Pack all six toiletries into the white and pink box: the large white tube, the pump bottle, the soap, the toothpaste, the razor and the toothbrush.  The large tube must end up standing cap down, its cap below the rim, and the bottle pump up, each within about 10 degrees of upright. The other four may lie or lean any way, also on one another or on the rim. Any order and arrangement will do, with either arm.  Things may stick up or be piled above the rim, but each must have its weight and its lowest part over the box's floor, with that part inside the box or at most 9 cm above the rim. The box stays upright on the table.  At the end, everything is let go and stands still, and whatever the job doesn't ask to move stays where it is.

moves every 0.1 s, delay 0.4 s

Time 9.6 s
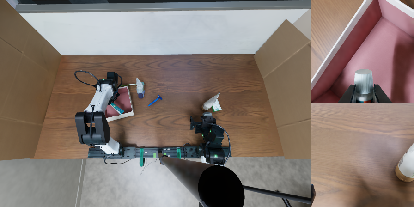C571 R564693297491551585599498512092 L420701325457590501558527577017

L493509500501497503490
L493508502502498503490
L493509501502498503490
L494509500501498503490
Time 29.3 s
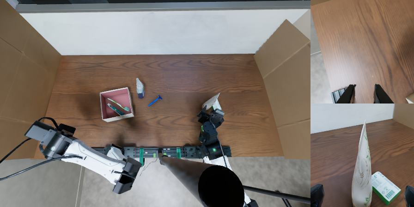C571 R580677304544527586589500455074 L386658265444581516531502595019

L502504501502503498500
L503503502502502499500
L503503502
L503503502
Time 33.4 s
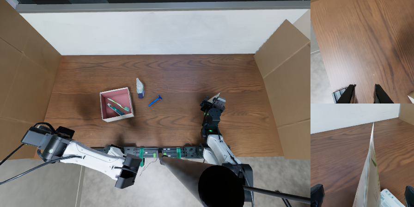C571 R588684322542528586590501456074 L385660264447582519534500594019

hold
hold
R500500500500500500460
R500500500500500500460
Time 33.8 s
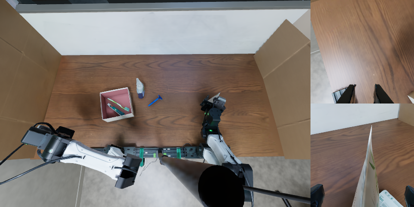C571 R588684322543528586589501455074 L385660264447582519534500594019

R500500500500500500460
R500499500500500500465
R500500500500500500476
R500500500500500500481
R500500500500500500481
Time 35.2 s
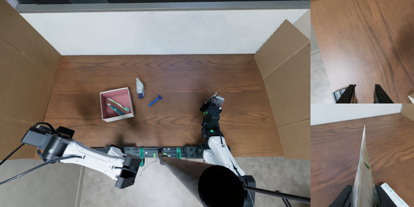C571 R580678321539534585591495460019 L385660264447582519534500594019

R476465495508510503490
R474471496507509503490
R472473496508509503490
R471473496508509504490
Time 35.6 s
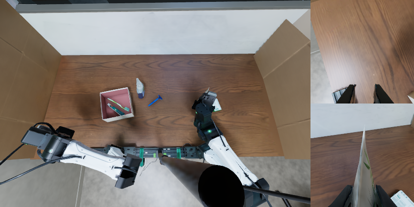C571 R565664321537532587593495462019 L385660264447582519534500594019

R470474496509508504490
R469474496510508505490
R467476496507504506490
R466477497505500507490
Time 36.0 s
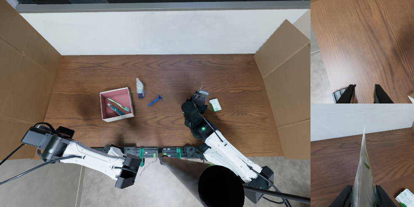C571 R553659320539533586592492462019 L385660264447582519534500594019

R464478498503495508490
R462480498501490507490
R460485498498485506490
R457489497496482504490
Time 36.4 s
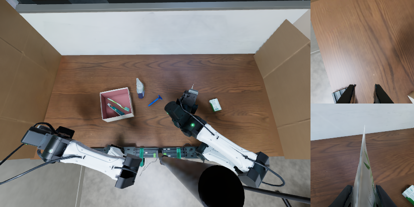C571 R541655319537535586593492463019 L385660264447582519534500594019

R455490497496478502490
R452491497497476501490
R452491497498474500490
R452490496499473499490
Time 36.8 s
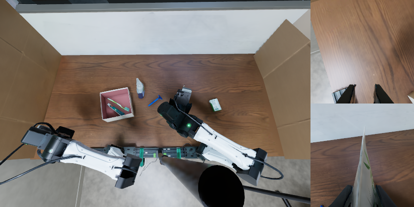C571 R529651318523539589597499476019 L385660264447582519534500594019

R451491495502473499490
R450491494503473499490
R451495493505473499490
R452501492505474497490
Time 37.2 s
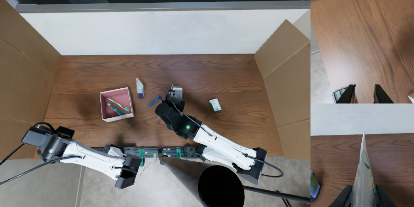C571 R515649318499541591600502500018 L385660264447582519534500594019

R451506491506475496490
R451510490506476495490
R451510490506480496490
R452509490505484496490
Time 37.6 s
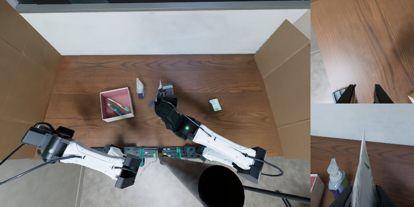C571 R501643318474534591597506525018 L385660264447582519534500594019

R453508490503490496490
R453503491501494498490
R453490493502497502490
R456482496503499504490
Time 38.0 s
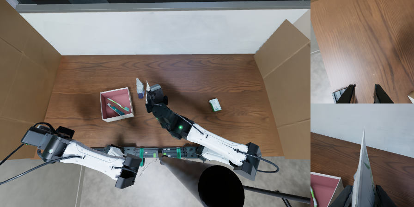C571 R486644317458528586590502544018 L385660264447582519534500594019

R459482497503501504490
R459486497502502504490
R459490496501503503490
R460492496501503504490
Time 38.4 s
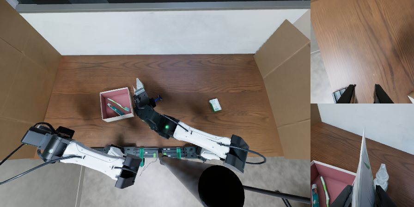C571 R471648315453531582586498550018 L385660264447582519534500594019

R460492496501503504490
R460492495501503504490
R460493495501503504490
R460494494501503505490
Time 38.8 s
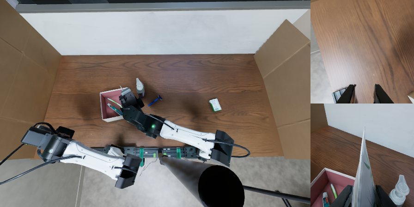C571 R456647315452530583586497551018 L385660264447582519534500594019

R460496494501502505490
R461498494501502504490
R461502494501502504490
R462504493501503504490
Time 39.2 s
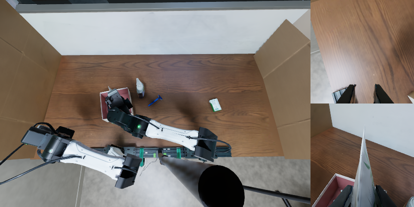C571 R443648314453530583586497550018 L385660264447582519534500594019

R465511492500503504490
R468516491500503503490
R478524490500502503490
R486529490501502504490
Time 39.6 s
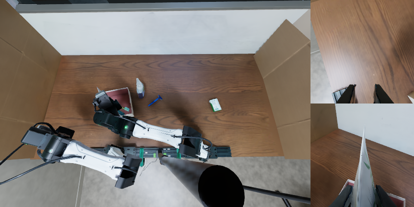C571 R429650313452529583586497551018 L385660264447582519534500594019

R492532491501503504490
R497541491
R499537492
R499538491
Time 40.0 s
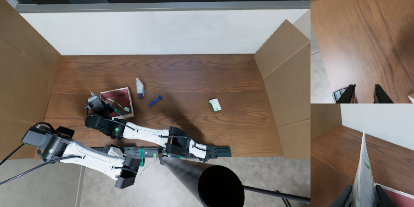C571 R420658312452528583586499551018 L385660264447582519534500594019

R499532491
R499530491
R500525492
R501524492
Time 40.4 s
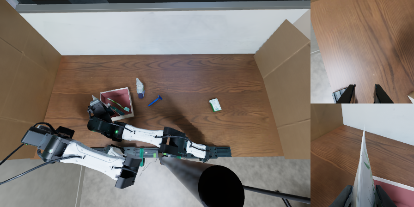C571 R419668311453528583587498550018 L385660264447582519534500594019

R501521492
R500520492
R500520492
R501520492
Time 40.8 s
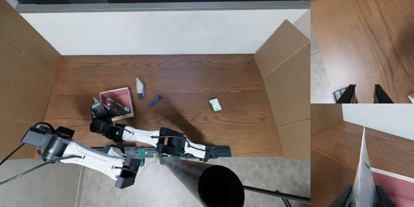C571 R419674310453528584587499550018 L385660264447582519534500594019

R501519493
R501518493
R501518493
R501515493
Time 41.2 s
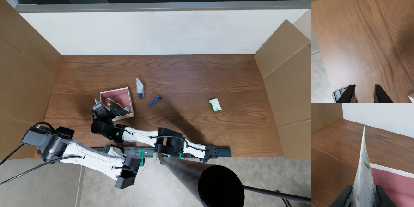C571 R418677309453528584587499550018 L385660264447582519534500594019

R502513493
R502510493
R502509493
R501508493
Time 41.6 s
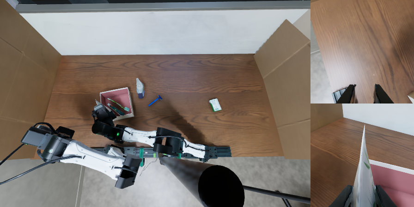C571 R418679309453528584587499550018 L385660264447582519534500594019

R501508493
R501508494
R501507497
R502504500
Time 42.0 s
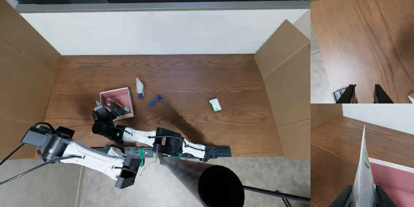C571 R418680309453528584587499549018 L385660264447582519534500594019

R501500502
R501498501
R500498501
R500498501
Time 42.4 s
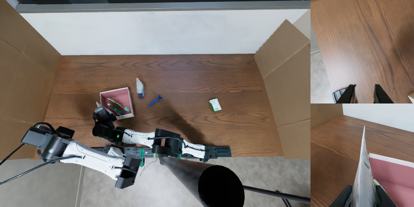C571 R418682307454528584587499549018 L385660264447582519534500594019

R500498501
hold
R500498501
R500498501
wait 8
R500499500500499500527
R500499500500499500527
R499499500500499500521
R500500499
hold
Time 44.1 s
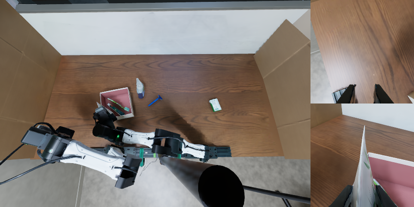C571 R419682307454528584588499548023 L385660264447582519534500594019

hold
R507491488
R507491488
R505490491
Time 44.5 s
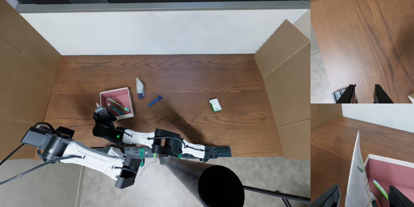C571 R418682307453527584588500548043 L385660264447582519534500594019

R501491492
R501495492
R501496492
R501496492
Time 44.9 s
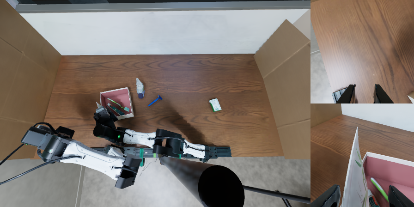C571 R420681306454528584587499548043 L385660264447582519534500594019

R500494493
R499493493
R499493493
R498494493
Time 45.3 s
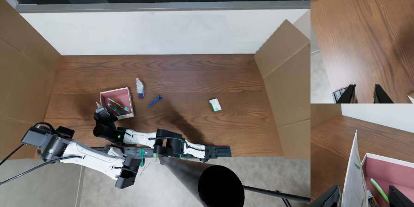C571 R420681306454528584588499548043 L385660264447582519534500594019

R498496493
R497497493
R497497493
R497480493500499502528
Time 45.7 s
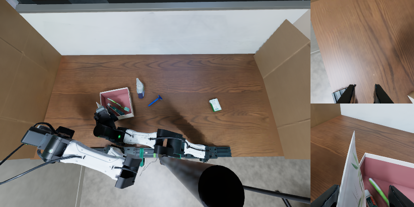C571 R421680306454528584588498548043 L385660264447582519534500594019

R496463493500499502528
R493442492499498506514
R500500500500500500500
R500500500500500500500
R499508499
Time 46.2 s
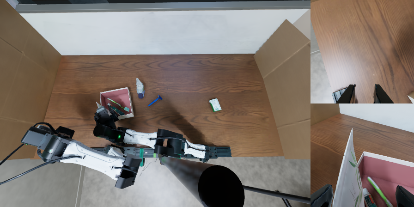C571 R422681306456530585588496547070 L385660264447582519534500594019

R500508500
R500509501
R500509502
R500508503
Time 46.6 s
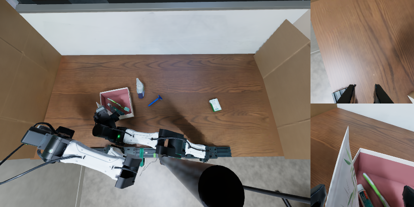C571 R423681306457532584588493547071 L385660264447582519534500594019

R500508504
R500508505
R500508506
R500508507
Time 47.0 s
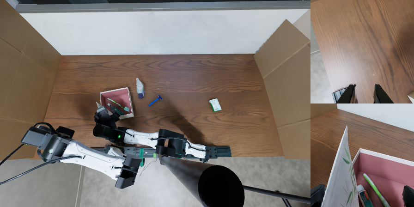C571 R423681306457532584588494547071 L385660264447582519534500594019

R501509507
R501509508
R501510509
R501509509
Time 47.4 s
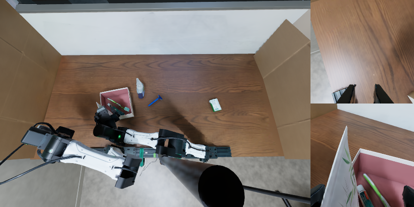C571 R423681306457532585588494547071 L385660264447582519534500594019

R501509509
R501510509
R499509510500496498513
R497508511500493498513
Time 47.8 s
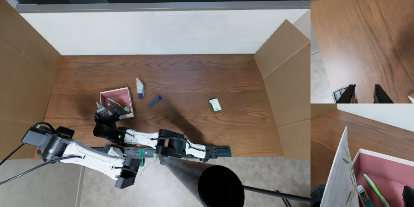C571 R423681306457532585588495547071 L385660264447582519534500594019

R495509512499490497507
R495508514499488497500
R495506518499488497500
R496507519500487497500
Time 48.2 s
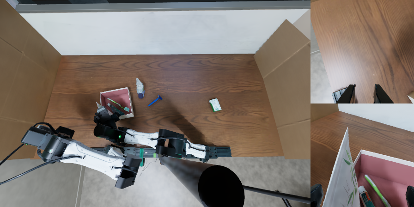C571 R423681306454531583587495549083 L385660264447582519534500594019

R498508523500490497500
R500510522500491496500
R501510520500494496500
R503509519500497497500
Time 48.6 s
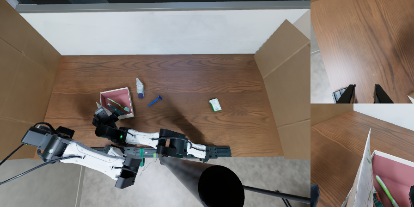C571 R419680304443531576579496561083 L385660264447582519534500594019

R504507520
R505507521
R506507521
R505507518
